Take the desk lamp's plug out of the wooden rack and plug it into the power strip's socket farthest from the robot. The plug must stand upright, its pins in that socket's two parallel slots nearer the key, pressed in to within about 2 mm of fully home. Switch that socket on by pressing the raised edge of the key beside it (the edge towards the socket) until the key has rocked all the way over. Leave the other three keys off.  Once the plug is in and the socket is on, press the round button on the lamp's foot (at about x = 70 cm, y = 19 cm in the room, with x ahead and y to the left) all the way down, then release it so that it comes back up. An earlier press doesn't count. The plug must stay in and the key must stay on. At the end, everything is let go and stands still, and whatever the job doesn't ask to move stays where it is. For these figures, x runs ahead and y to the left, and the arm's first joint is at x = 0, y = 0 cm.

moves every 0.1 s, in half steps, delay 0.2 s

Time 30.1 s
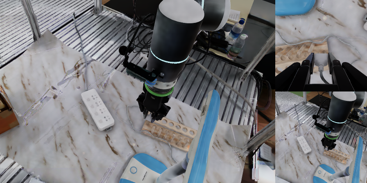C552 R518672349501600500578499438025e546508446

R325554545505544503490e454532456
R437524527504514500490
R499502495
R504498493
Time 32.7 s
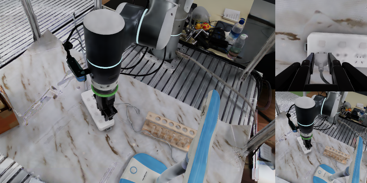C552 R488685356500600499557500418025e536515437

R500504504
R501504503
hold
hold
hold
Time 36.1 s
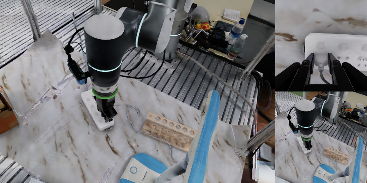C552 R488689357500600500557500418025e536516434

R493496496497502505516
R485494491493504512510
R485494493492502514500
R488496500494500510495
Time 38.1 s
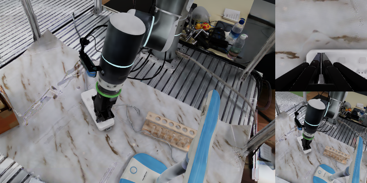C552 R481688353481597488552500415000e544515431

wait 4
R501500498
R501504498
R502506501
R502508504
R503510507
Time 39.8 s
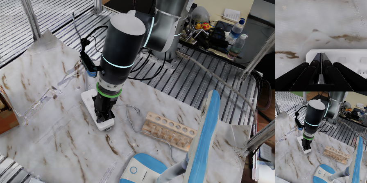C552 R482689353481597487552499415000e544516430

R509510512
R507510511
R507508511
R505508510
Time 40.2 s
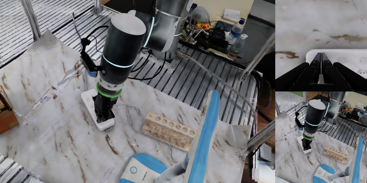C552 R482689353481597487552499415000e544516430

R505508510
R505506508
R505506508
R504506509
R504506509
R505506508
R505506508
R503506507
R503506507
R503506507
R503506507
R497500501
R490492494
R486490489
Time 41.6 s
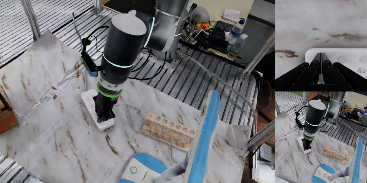C552 R482689353481597488552500415000e544516430

R485480482
R489474479
R491474480
R493482484
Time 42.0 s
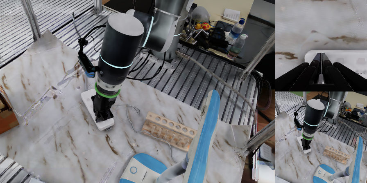C552 R480687352481598489552501415000e543515431

R497492493
R499498497
hold
hold
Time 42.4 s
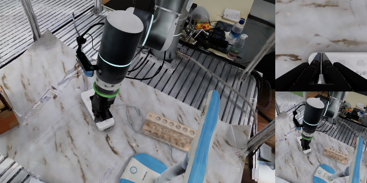C552 R480685351481598489553500415000e543515432

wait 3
R515500467498492499500e498506492
R564502391493474496500e491518473
R630502305486454489500e480536453
R684498261478444482500e470546442
R629496338484466488500e479532461
R619488366484474488500e479530469
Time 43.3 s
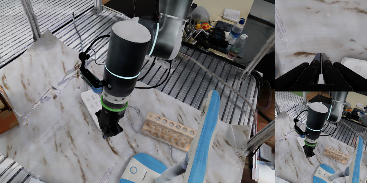C552 R499685322491597477573491433000e541519426

R594490400487476490500e480524476
R561494434491488492500e487518483
R525498475498496496500
hold
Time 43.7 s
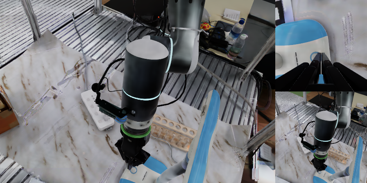C552 R516683303501595469581481444000e537524421

hold
hold
R499504502
hold
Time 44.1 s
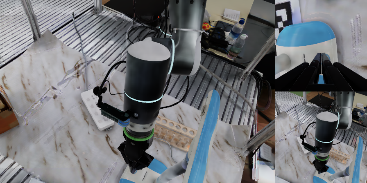C552 R517683302502595468581480445000e537524421

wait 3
R502504501
R502508501
R502510501
R501512503
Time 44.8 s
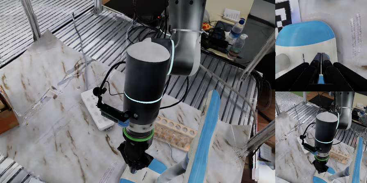C552 R517683302502595469581480445000e537525420

R501510503
R501508503
R501508503
R503508502
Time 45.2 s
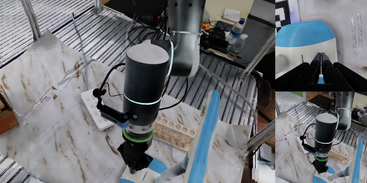C552 R517685302502595469581480445000e537525420

R502510504
R502510504
R501508503
R501508503
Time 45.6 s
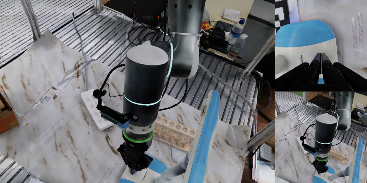C552 R517686302502595468581480445000e536526419

R502508501
R502506501
R502508504
R502508504
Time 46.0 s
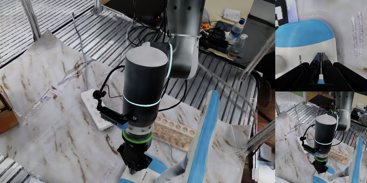C552 R517687302502595469581480445000e536526418

R503510507
R503508507
R503508507
R503508507
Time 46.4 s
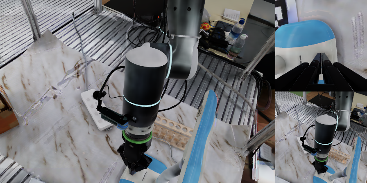C552 R517687301502595468581480445000e536527418

R503508507
R503506507
R503506507
R503506507
R503506507
R503506507
R503506507
R503506507
R503506507
R503506507
R503506507
R502494504
R501482503
R500480500
R497472498497500501527
R495466501497500501527
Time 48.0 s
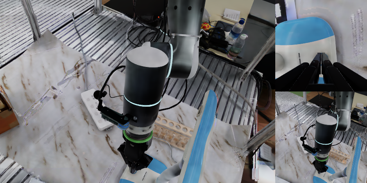C552 R517687303502595470581481445000e537526419

R491462506498500499526
R492466505498502499513
R491466506497502501531
R494466510497500501531
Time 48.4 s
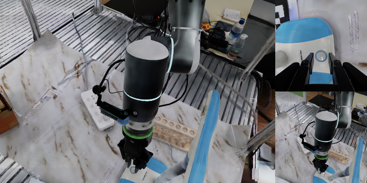C552 R517683304502595469581481445027e537523422

R492466514500500500531
R492470509500500500517
R494466506497500501525
R495466509497500501522
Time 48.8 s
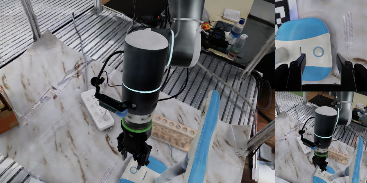C552 R515678307502595470581481445057e537520426

R494472510498500499521
R495482504498502499508
R497488498
R499492497
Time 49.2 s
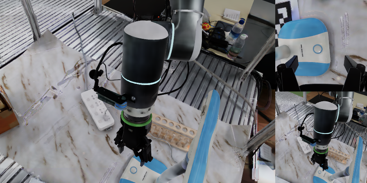C552 R515674309502595469581480445080e537518430

R499492497
R499492497
R500492496
R500494496
R499496497
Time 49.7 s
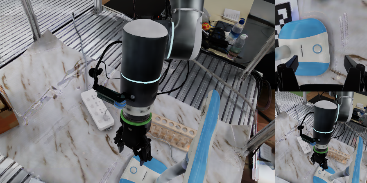C552 R515673309502595469581480445080e537518431

hold
hold
hold
hold
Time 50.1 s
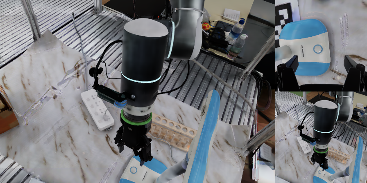C552 R515673309502595469581480445080e537518431

hold
hold
hold
hold
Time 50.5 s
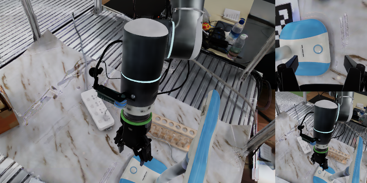C552 R515673308502595468581480445080e537518431

hold
hold
hold
hold
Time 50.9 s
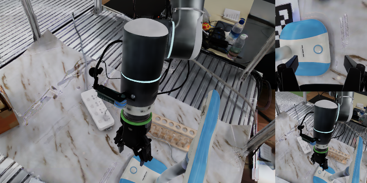C552 R515673308502595468581480445080e537518431

done
